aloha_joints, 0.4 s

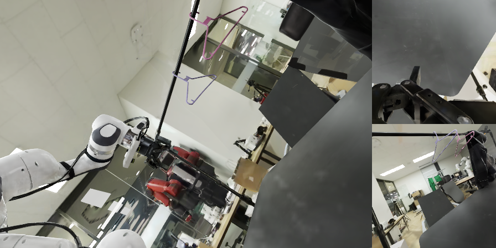R joints 10 -28 7 -130 9 114 -6, 432 165 487, 17 14 -98, -32 94 8, 88. Camera -60 -582 365, 68 71 17, 47 -24 -85
[0.181, -0.486, 0.114, -2.269, 0.161, 1.993, -0.099, 1.00]

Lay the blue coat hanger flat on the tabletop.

[0.153, -0.404, 0.194, -2.174, -0.001, 1.975, 0.002, 0.50]
